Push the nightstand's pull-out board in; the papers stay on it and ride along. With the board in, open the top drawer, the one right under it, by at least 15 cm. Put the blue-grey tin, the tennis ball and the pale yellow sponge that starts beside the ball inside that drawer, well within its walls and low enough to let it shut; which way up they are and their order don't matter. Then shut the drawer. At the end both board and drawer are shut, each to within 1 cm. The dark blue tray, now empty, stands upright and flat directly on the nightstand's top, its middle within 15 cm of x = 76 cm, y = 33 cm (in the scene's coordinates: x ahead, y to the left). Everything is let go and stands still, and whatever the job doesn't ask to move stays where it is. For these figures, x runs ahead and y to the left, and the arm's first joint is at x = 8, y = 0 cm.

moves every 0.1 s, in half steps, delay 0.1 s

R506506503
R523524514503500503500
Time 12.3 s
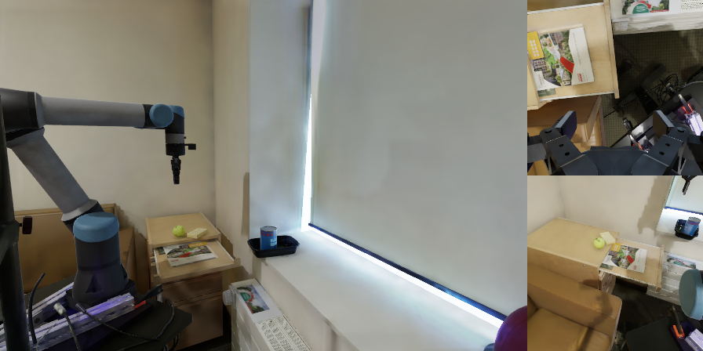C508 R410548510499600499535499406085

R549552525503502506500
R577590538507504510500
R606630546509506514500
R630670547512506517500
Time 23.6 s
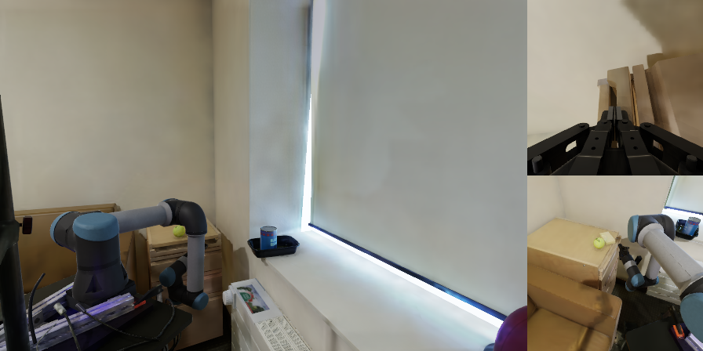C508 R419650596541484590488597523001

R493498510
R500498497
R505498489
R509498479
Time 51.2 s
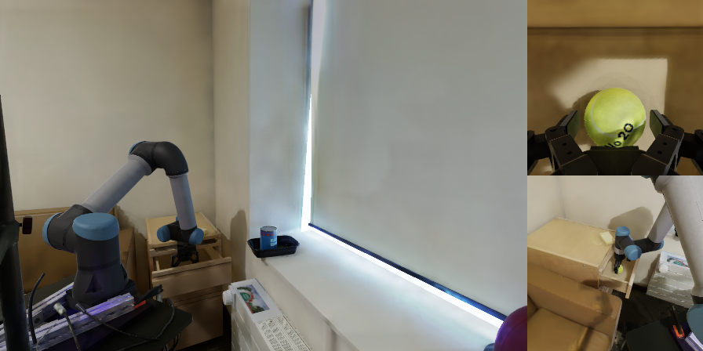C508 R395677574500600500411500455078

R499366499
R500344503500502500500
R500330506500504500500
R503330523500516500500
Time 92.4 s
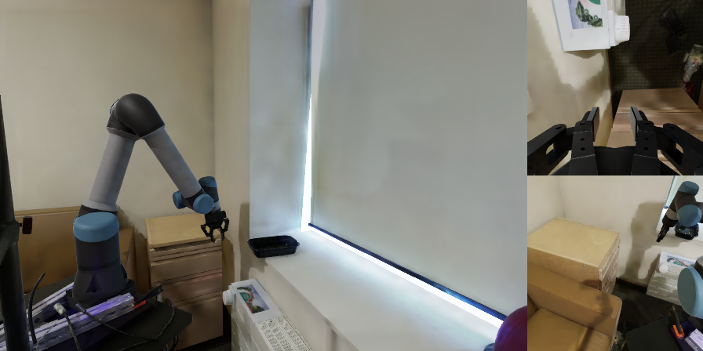C508 R453619540513597518408519466036

R719422356483514475500
R658440388487510482500
R638444391487510485500
R592462425493506490500
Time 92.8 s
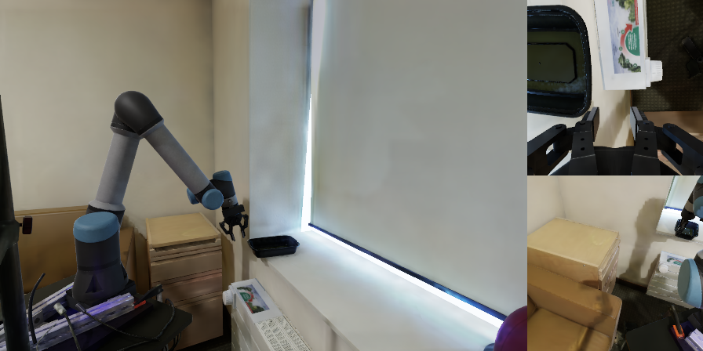C508 R476611525523597511408525470036

R558474451494504494500
R532486473
R517492486
R508496494
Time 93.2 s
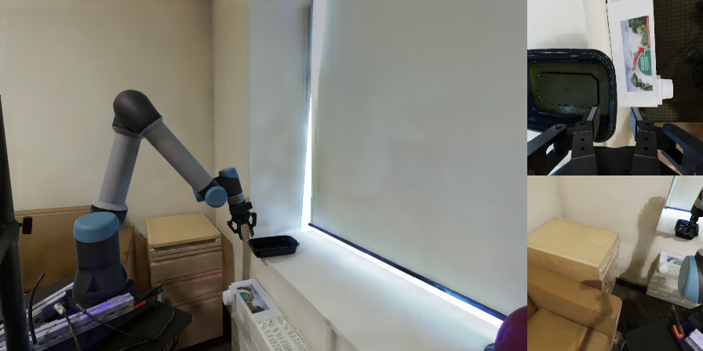C508 R483608519525596509408527471036

R506498497
hold
hold
hold
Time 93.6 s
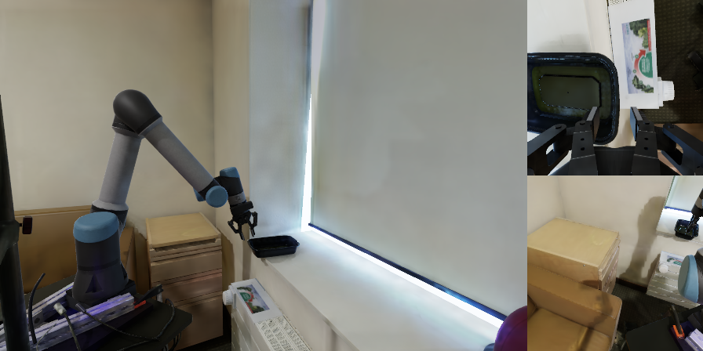C508 R484608519525596508408527471036

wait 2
R501512501
R503524503
R507536504
R509544505
R507544504
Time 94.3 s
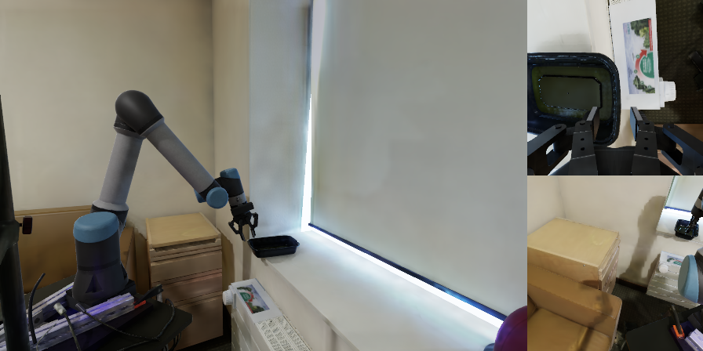C508 R485610519526596509408527471036

R509546505
R510546504
R510548504
R511550505
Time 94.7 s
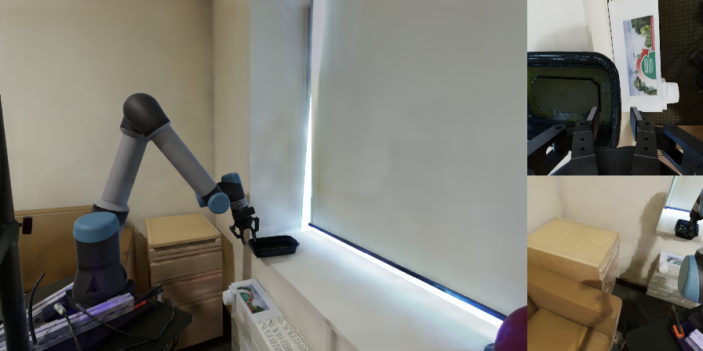C508 R486615520526596509408527471036

R510546504
R507540504
R507536504
R506528503
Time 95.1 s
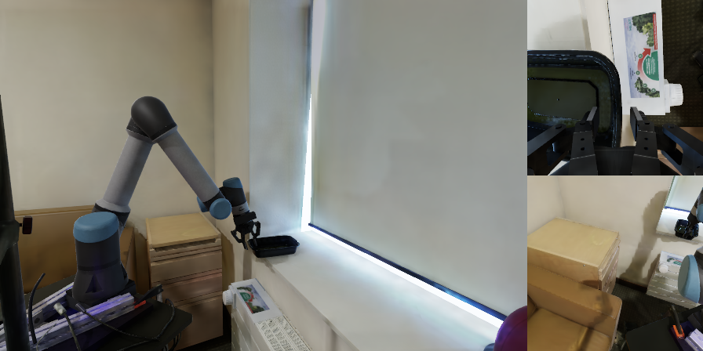C508 R487620520526596509408527471036

R504522501
R501516501500500500464
R500512500500500500464
R500508500500500500464
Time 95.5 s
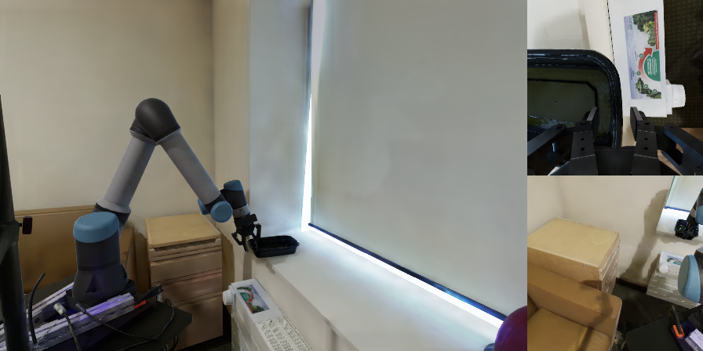C508 R488622520526596509408527471036

R500506500
R499506499500500500475
R497506500500500500490
R497506500500500500490
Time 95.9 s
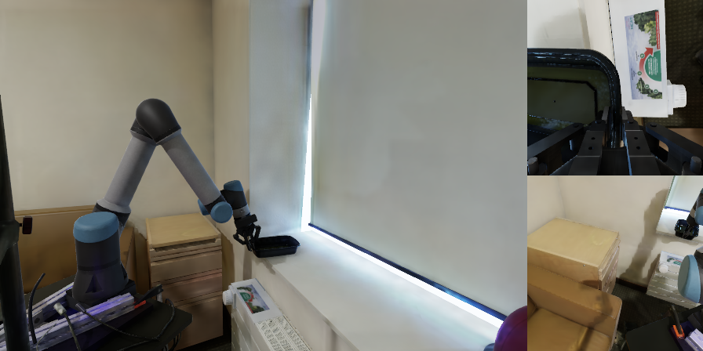C508 R488622520526596509408528471011

R496506499499500501490
R496504499
R496504499
R496504499
R496504499
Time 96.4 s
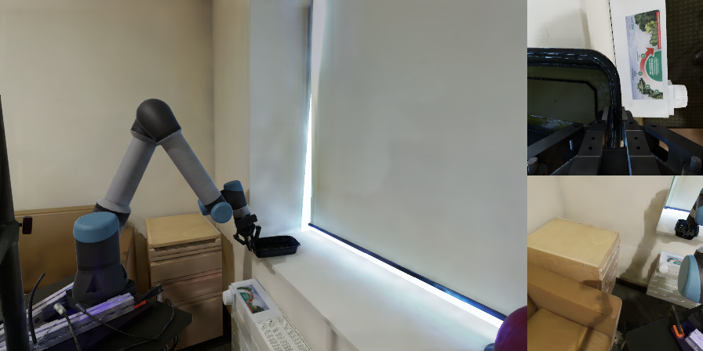C508 R488622520526596509408528471011

R494490497
R493474499
R479450491501492501490
R466428484500484500490
R439416471500470500490
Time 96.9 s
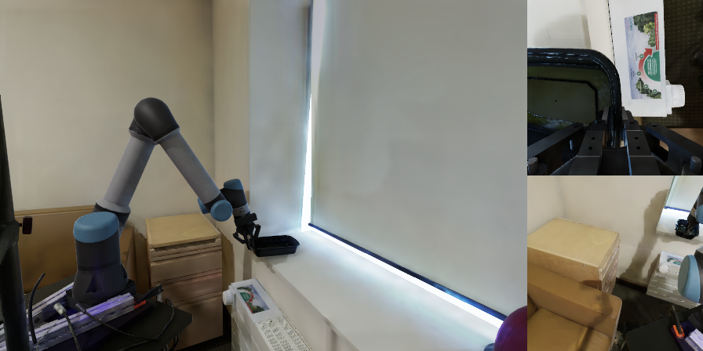C508 R487619520526596509409527470010

R414410459500458500490
R394410451500448500491
R383410446501442501491
R377412443501440501491
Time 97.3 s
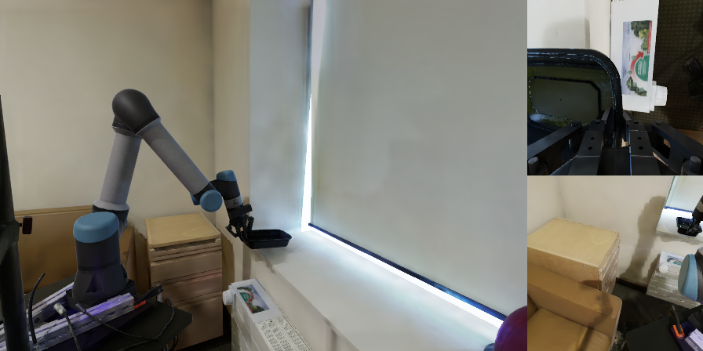C508 R477608515524596513416527454009

R376414442501438501491
R373416442500438500491
R372416440500438500491
R372416440500438500491
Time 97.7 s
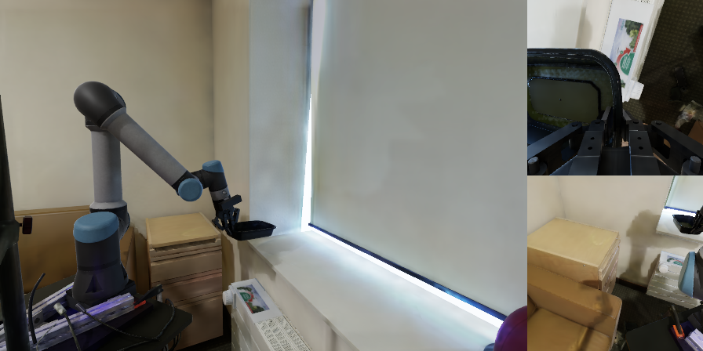C508 R464598509520596518428527436009

R372416440500438500491
R380424446503442500491
R390430450503446500491
R409442459503456500491
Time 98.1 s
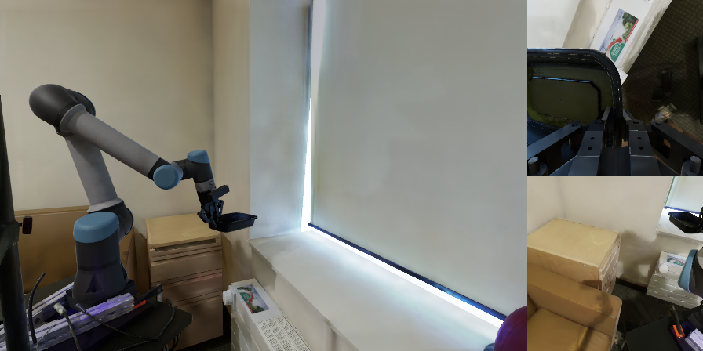C508 R450588501515596522447527420009

R424454466500464500491
R446470478500476500491
R466482487500486500491
R479490493500492500491
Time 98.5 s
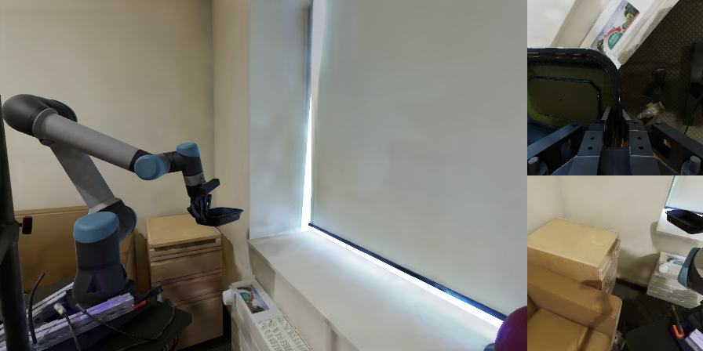C508 R440582497511596525461527412009

R489496497
R493498499
R494500500
R496500501
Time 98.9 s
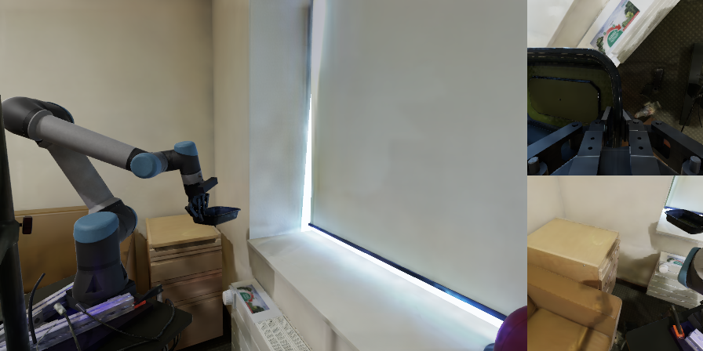C508 R439581496510596525463527411009

hold
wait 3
R503500506
R506498523500494500491
R514496549500486500491
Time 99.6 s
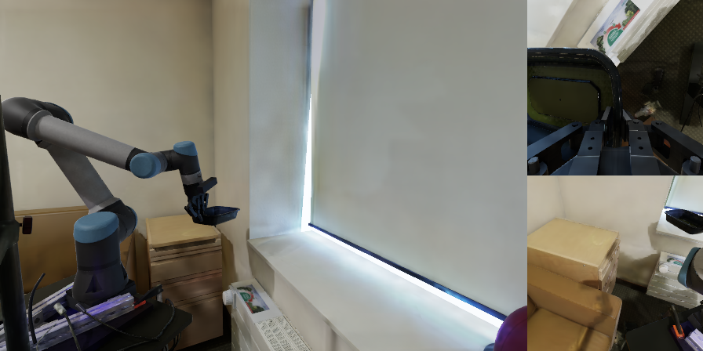C508 R439581497510596525463527411009

R521496584500476500491
R526500625500466500491
R524510671500456500491
R514524713500448500491
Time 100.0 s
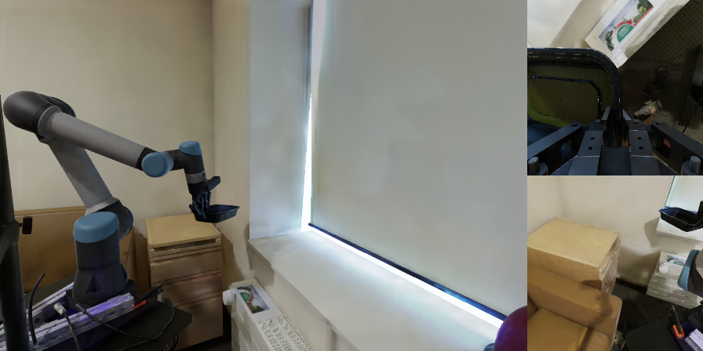C508 R441581508507596526472527408009

R492546753500442500491
R487542707500454500491
R460562728499452499491
R428584750499450499491
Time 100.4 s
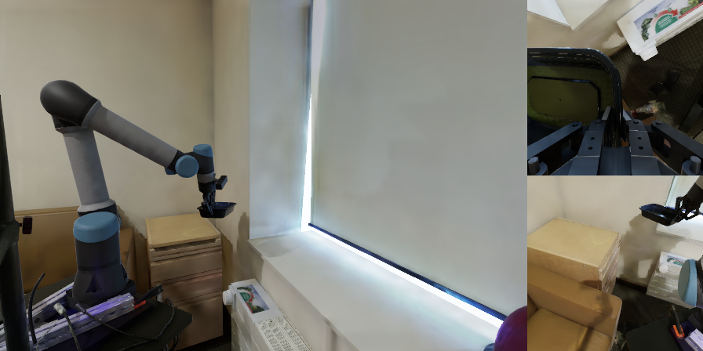C508 R441585531501596527491527404009

R434572701499460499491
R401596724501456499491
R364618736501452499491
R383600687501462499491
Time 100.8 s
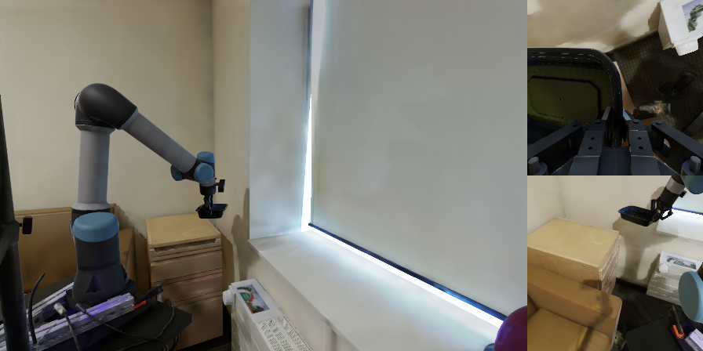C508 R431595561496596527511527404009

R351620695500458500491
R385590639500470500491
R357608646500466500491
R334620643500464500491
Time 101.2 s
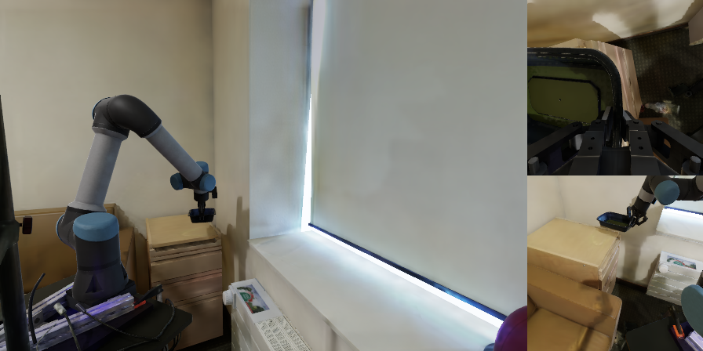C508 R415608582491596526526527407009

R365598611500472500491
R355602605500472497491
R367594586500476497491
R388578567500480497491
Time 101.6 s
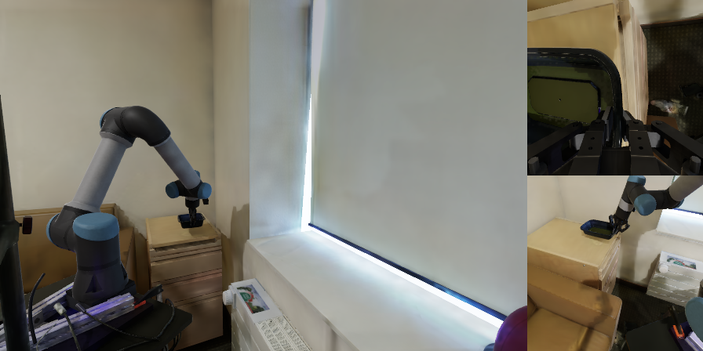C508 R399619595489596525536527411009

R422556547500486500491
R452536529500492500491
R476520516
R490512510
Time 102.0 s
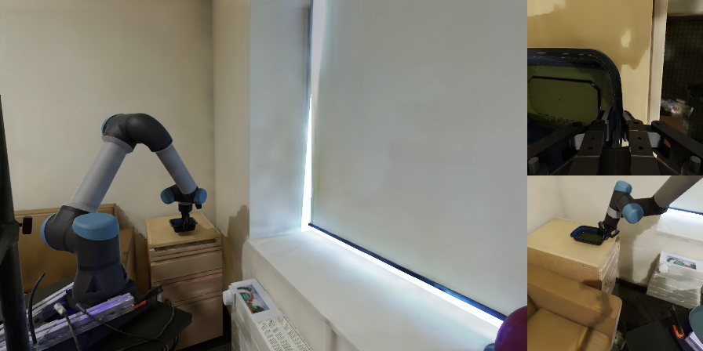C508 R388627601487596524543527414009

R497506506
R499504504
R500502503
hold
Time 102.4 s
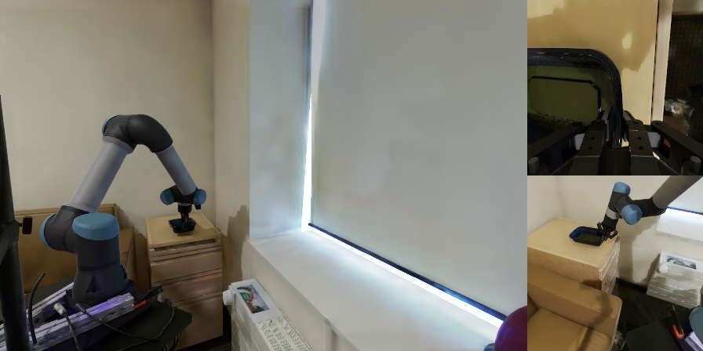C508 R387627602487596524543527414009

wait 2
R500512500
R501524499
R501534499
R501534499
R501534499
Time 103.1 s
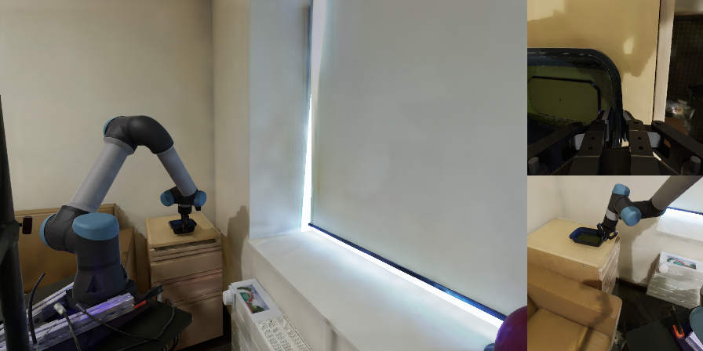C508 R387630602487596524543527414009

R500526497
R500522497
R499514496500500500527
R499510496500500500527
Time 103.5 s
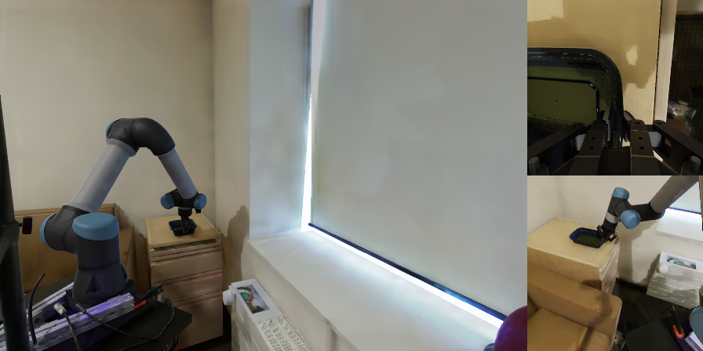C508 R387633602487596524543528414008

R499506496500500500527
R500506494499500499528
R500504494497500500522
R500504494497500500506
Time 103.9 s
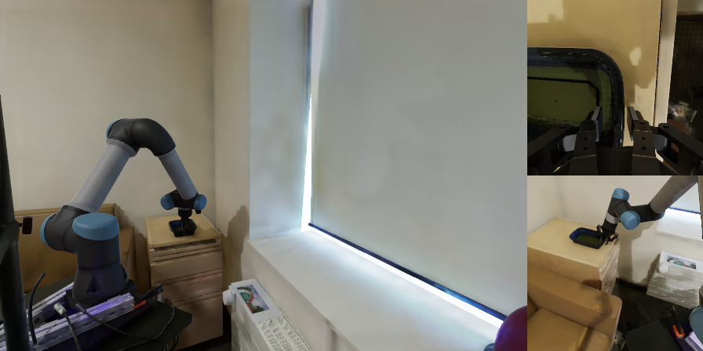C508 R387633602488596525543528414035

R499502496
hold
hold
hold
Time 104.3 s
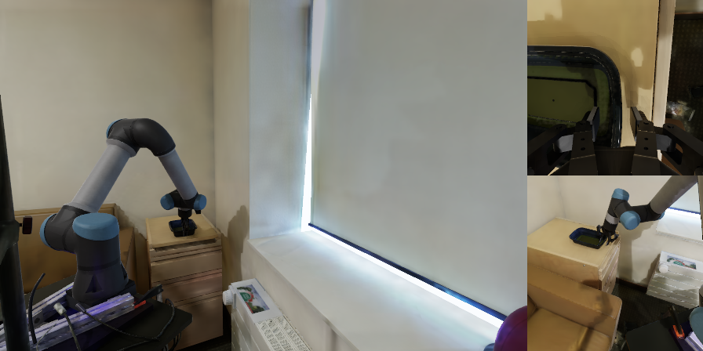C508 R387634602487596523543527414035

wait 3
R503486500
R504472496
R508446489
R511424483
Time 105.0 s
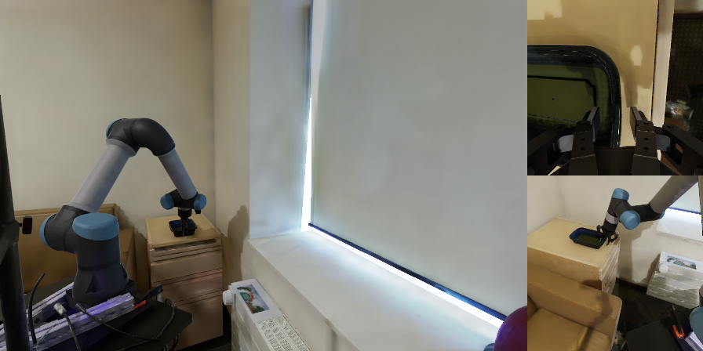C508 R387632601487596523543526414035

R514396477503500500522
R516374471503500500522
R516370471503500500540
R515372473503500500540
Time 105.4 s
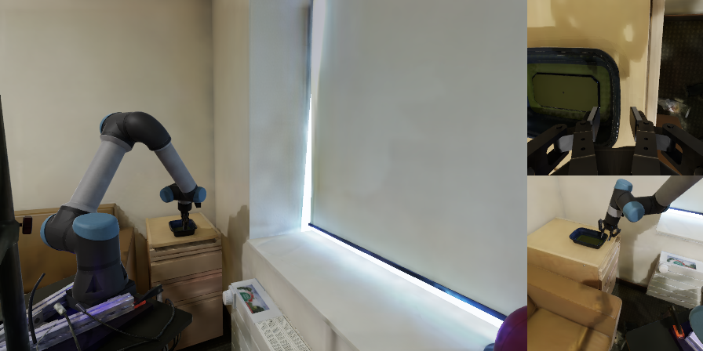C508 R388620599487596524543527414045

R514390477500500500540
R512408481500500500528
R510436487500500500518
R507456493500500500510
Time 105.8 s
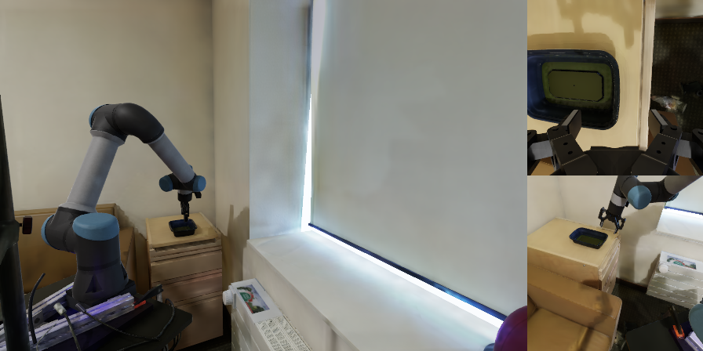C508 R390608596487596523543526414081

R506472497
R504482501
R504488501
R503490503
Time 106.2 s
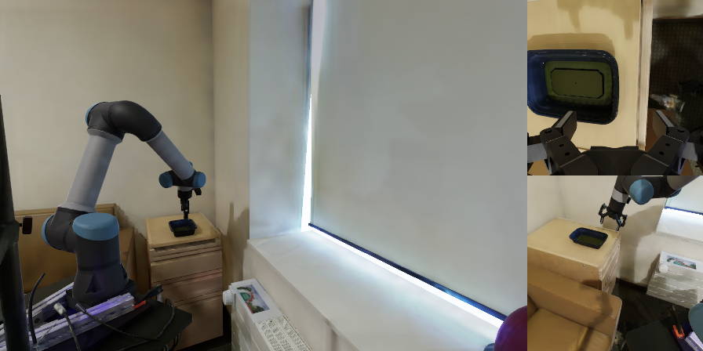C508 R390606595487597523543526413085

R503492503
R503494503
R501496501
hold
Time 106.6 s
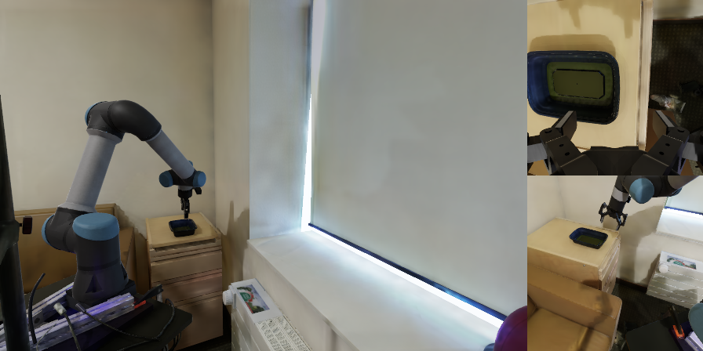C508 R390605595487596523543527414085

hold
hold
hold
hold
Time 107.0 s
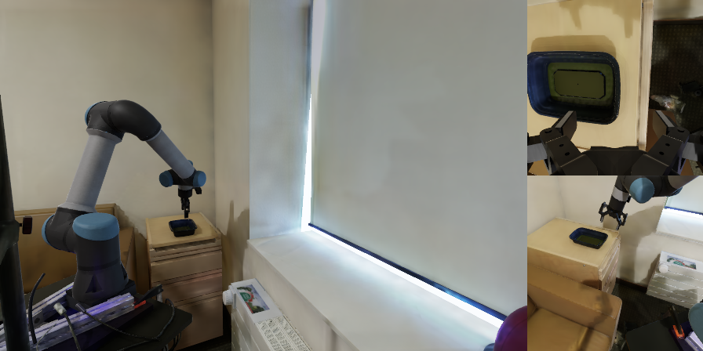C508 R390605595487596524543527414085

hold
hold
hold
hold
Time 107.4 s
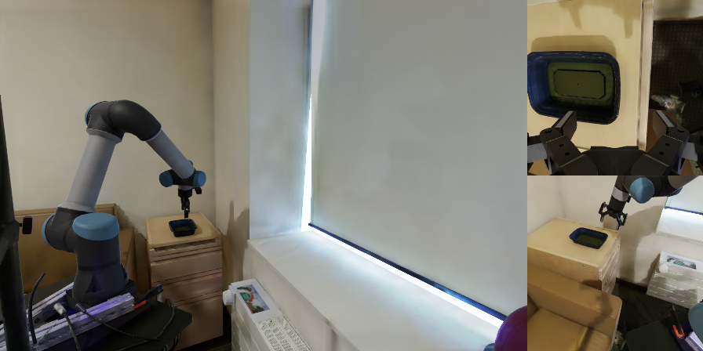C508 R390605595487596524543527414085

hold
hold
hold
hold
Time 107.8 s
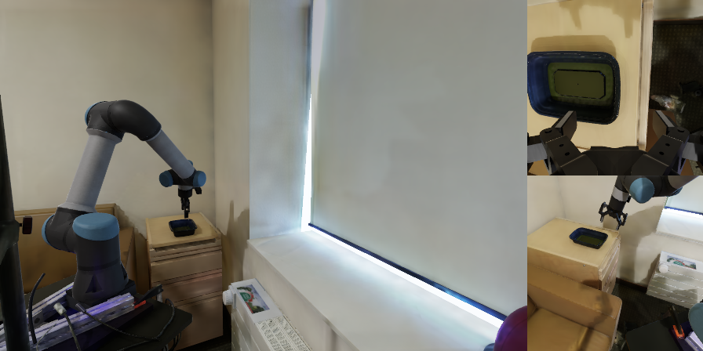C508 R390605595487596524543527414085

done
